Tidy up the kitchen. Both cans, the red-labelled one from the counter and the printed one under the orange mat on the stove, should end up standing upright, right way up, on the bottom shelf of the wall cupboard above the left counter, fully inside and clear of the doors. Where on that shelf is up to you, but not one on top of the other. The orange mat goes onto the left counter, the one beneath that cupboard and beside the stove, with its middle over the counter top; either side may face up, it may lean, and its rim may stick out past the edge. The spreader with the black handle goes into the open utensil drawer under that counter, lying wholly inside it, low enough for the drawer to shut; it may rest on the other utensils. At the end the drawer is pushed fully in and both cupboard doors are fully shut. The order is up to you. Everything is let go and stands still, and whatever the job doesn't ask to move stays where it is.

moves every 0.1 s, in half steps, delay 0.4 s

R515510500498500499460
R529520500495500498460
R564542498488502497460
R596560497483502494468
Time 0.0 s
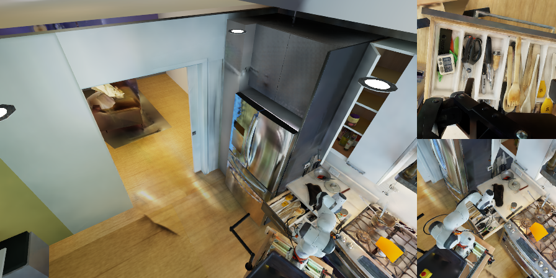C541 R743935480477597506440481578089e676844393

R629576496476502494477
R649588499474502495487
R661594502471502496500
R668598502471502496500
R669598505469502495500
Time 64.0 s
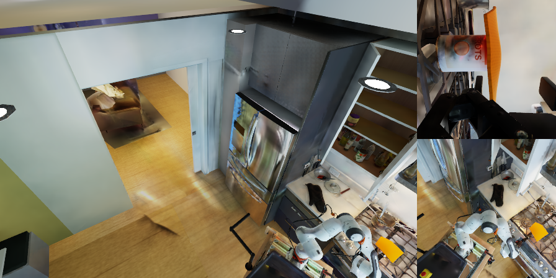C541 R865969410590500544502400497071e757865422

R489514504496504500500
R489514504496504500500
R490510502
R491506500
R494502499
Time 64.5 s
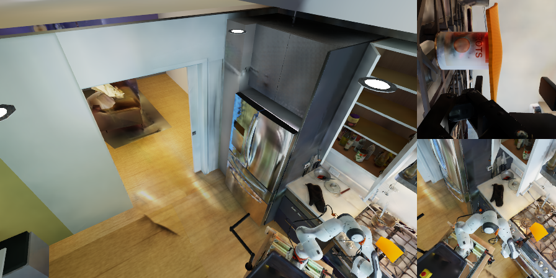C541 R866969410590499544500400498071e758867421

R496498498
hold
R500496500
R500496500
R500496500
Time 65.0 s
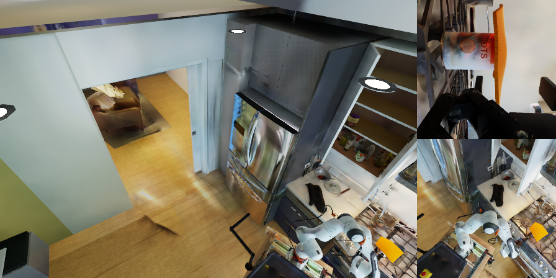C541 R865971411590499543500400499071e759867421

R500494500
R499496502
R499496502
hold
hold
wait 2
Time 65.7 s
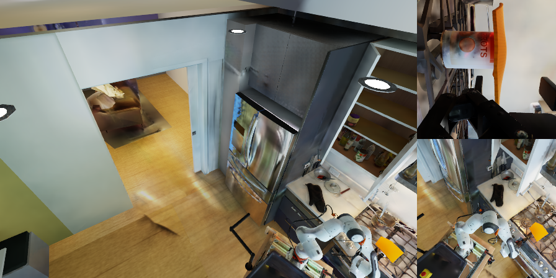C541 R865971410590500543500400499071e758867421

R514502508
R527502514
R547500521
R563500526
R568502528
R567506526e522526501
R562514523e523528497
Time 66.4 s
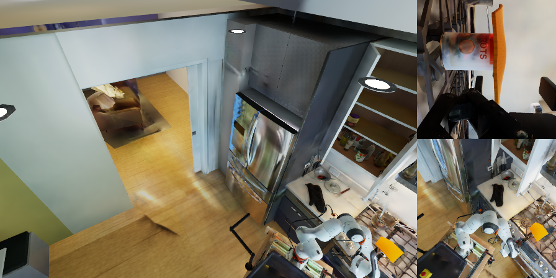C541 R865971411591500542500400499071e758866421

R561518516
R553520508
R549520504
R537522501
R529522498
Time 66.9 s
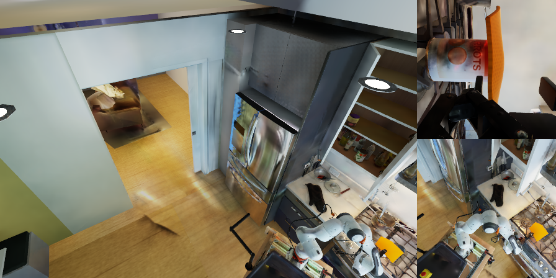C541 R874968417591500542500400500071e758867422

R522520495
R518520495
R518518495
R518518495
R515516496
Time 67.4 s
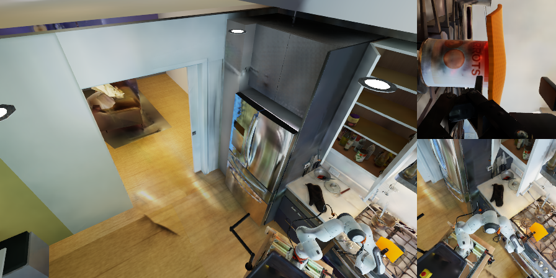C541 R879968419591500542500400500071e760868422

R512514499
R506508501
hold
R500496500
R498492499
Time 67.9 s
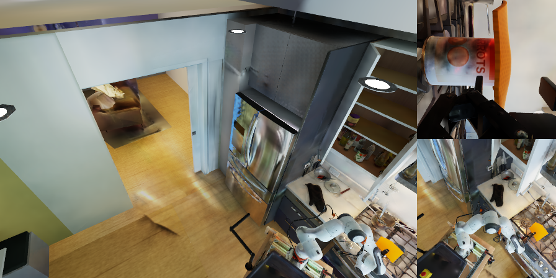C541 R881970418591500542500400500071e761870422

R496492500
R496494500
R496494500
R496494500
R496494500
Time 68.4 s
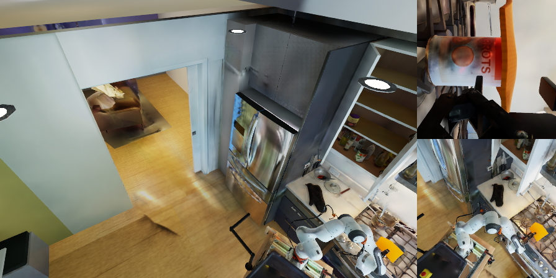C541 R882972418590500543501400499071e762872422

R496494500
R496494500
R496494500
R496496500
R496496500
R496498500
R496500500
R496500500
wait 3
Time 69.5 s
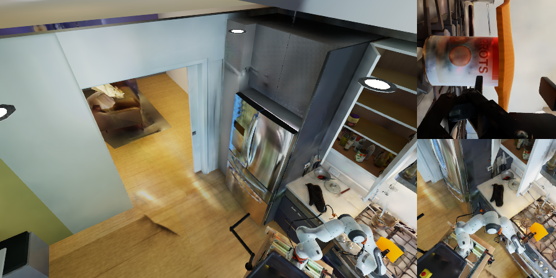C541 R882971418590500543500400499071e762871422

R499492502500500500460
R499484502500500500460
R499476502500500500460
R499470502500500500460
R499468502499500502460
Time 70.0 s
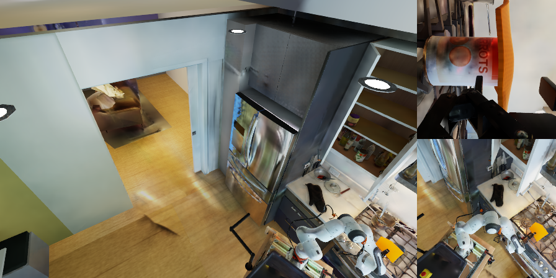C541 R881971418591500543500400499069e762871422

R499468502499500502461e478472486
R499460502498500504470e473466486
R499454502498500505479
R497436503498498505489
R496420505498498505492
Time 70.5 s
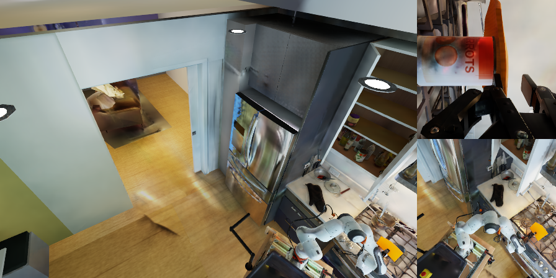C541 R881966418591498542498400498026e760868422

R491422516498494505492
R485430524497492507492
R473454547496488509492
R462476566496484509492
R447500599493476510492
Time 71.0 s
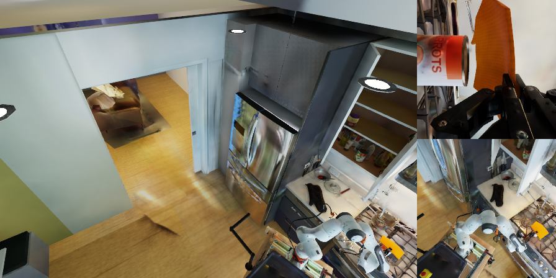C541 R882955418591497542498400498008e754862421

R436516623492470512492
R429524639490466513492
R426526647490464513492
R424524646488464512492
R423522643487464510492
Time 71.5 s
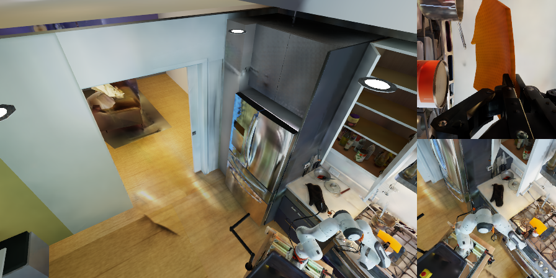C541 R876947428587500550500400499008e747855421

R426522642487466510492
R426524640487466510492
R432528638485468509492
R439532637486470507492
R449540633486476507492
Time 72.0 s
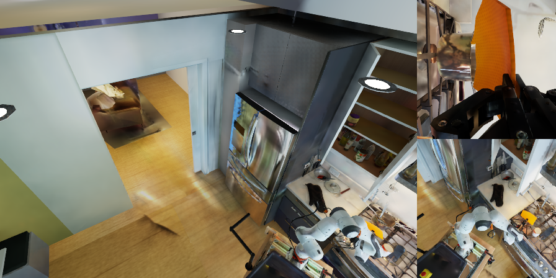C541 R863952453574506567505400503008e743853424

R458546633486478507492
R472556627486484507492
R486564625487488505492
R508574620488496503492
R522582617488502503492
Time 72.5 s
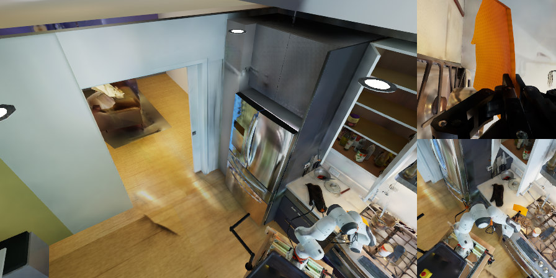C541 R849957483558513580510401509008e740852430

R531588617486504502492
R534590616486506502492
R537586604488506501492
R535584592490506502492
R534580566491504500492
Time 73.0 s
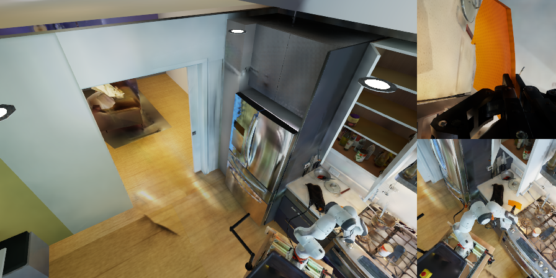C541 R842966505552519583513402515008e741855438

R532576545492504499492
R532566525492504499492
R530560516494504499492
R527544512495504498492
R523530512
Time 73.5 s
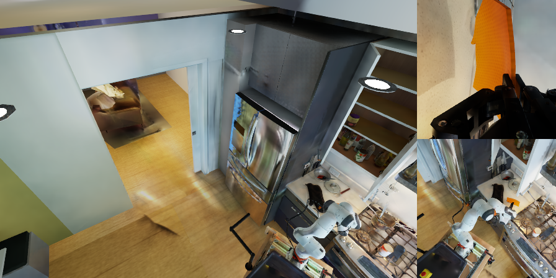C541 R843978522552523582515403518008e747864447

R521520512
R518516513
R518514513
R517514512
R515516511
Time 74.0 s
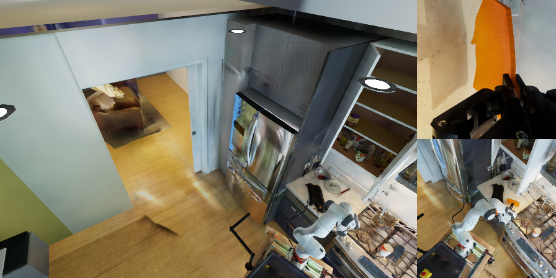C541 R844985523553525581516403519008e750868450

R510514507
R505512504
R501508503
R497506501
R496506500
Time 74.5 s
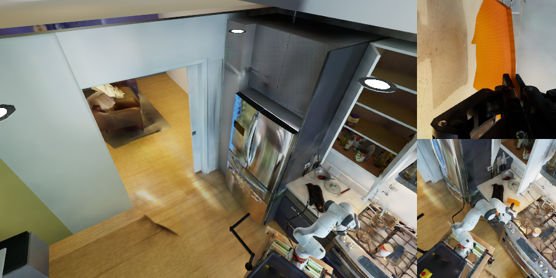C541 R846985524554524581514403520008e750870451

R496506500
R497512503493500506540
R497520503490500509540
R497526507484498512540
R502522510483498514540
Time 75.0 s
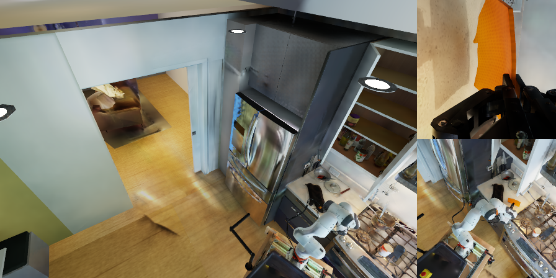C541 R847986525555525580514403520008e751870451

R508518508484498517540
R510514507484498517540
R511516505482498516540
R511518505482498516535
R511520505481498518526
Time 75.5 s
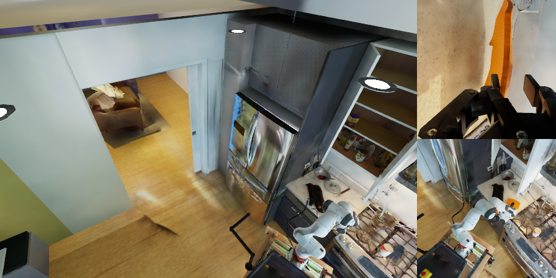C541 R846991525554534577519406529036e750871453

R513522506481498518517
R514520504484498517508
R514518502485498515500
R507510490489500510500
R498504479494500508500
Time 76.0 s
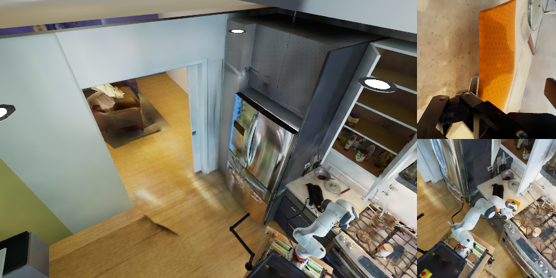C541 R846996527549551570528414543085e750873456

R488496464498500505500
R478492451
R470486440
R463482431
R458480431
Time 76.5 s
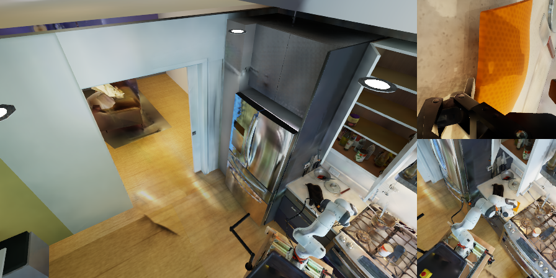C541 R846999526545561565534421550089e750876458

R460478438
R466478454504496500500
R474478469506496501500
R481478478507496499500
R486478483507498499500
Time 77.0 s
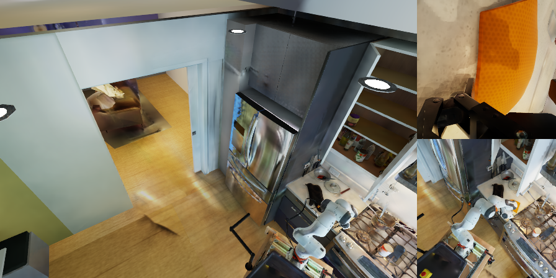C541 R843999520545563563536422552089e750873456

R488478484507498499500
R488478484507498499500
R489478484507498499500
R492482488
R494488493
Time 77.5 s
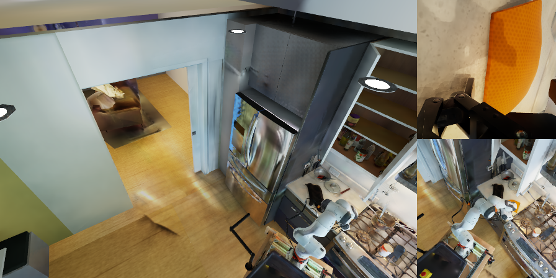C541 R841999517544563563536423552089e749871455

R496496498
hold
R500504504
R500506504
R501506503
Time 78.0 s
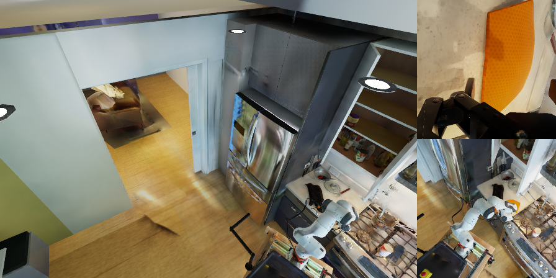C541 R840998514545561566535421550089e748868453

R501506503
R501506503
R501506503
R503506503
R503506503
R503506503
R504506502
R504504502
R505502502
R505500502
R504500502
hold
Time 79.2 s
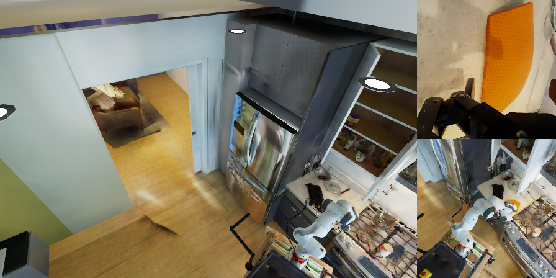C541 R839998515544561566535421550089e747868453

hold
hold
hold
R497484492
R495468487
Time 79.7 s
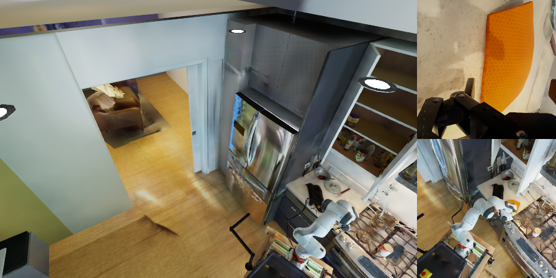C541 R840998515544561566534421550089e747868453

R493444471503504503500
R489422456506506505500
R487416435513512510500
R483418420518516514500
R482426402528524521500
R480434393539528526500
R482440383545530531500
R485442377549532533500
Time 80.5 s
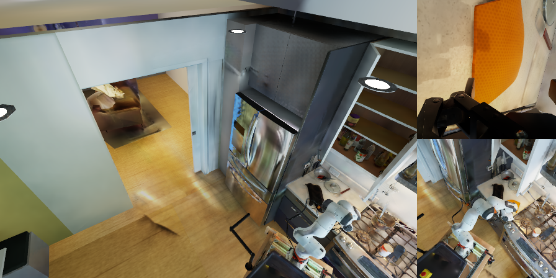C541 R841993512544560566536420549089e746865450

R490446375549534533500
R493448379552534532500
R497454380552532532500
R503460381552532530500
R509468381551532529500
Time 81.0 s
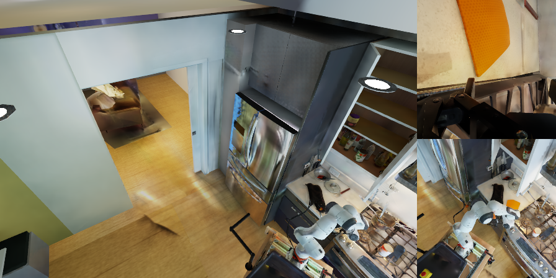C541 R844984493548555569555420525089e744857439

R515474382551532529500
R522482383551530527500
R530492384551530527500
R535502382551530527500
R543510384550528526500
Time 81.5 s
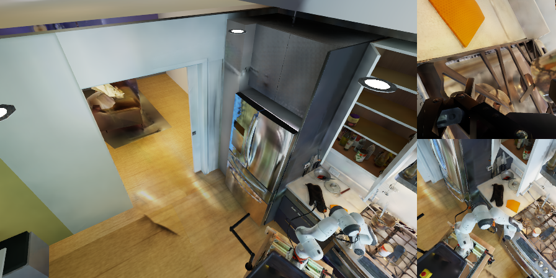C541 R848978467555542572572432485089e745855427

R550510384550528526500
R556512385550528525500
R558512384550528525500
R558512384548528524500
R556510389546526520500
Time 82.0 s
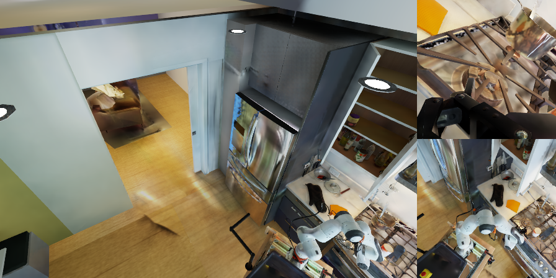C541 R854978444563531571575454453089e750858418

R555506397544526520500
R547502414539522515500
R544500426534520513500
R536496444527516508500
R530492458522514505500
